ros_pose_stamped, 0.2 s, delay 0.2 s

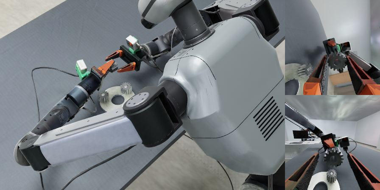R 395 -29 142, 14 97 21, 99 -14 0, 63. L 399 -13 145, 7 -100 6, -31 3 95, 42. Camera -390 706 1218, 43 -49 -76, -75 -66 0
right_pose: {position: {x: 0.3952, y: -0.0293, z: 0.1416}, orientation: {x: -0.477, y: -0.411, z: -0.586, w: 0.510}}
right_gripper: {position: 0.0631}
left_pose: {position: {x: 0.3988, y: -0.0127, z: 0.1446}, orientation: {x: 0.682, y: -0.084, z: 0.140, w: 0.713}}
left_gripper: {position: 0.0420}

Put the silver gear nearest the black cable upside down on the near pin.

right_pose: {position: {x: 0.3970, y: -0.0267, z: 0.1422}, orientation: {x: -0.476, y: -0.414, z: -0.587, w: 0.507}}
right_gripper: {position: 0.0223}
left_pose: {position: {x: 0.3989, y: -0.0127, z: 0.1445}, orientation: {x: 0.682, y: -0.085, z: 0.140, w: 0.713}}
left_gripper: {position: 0.0000}
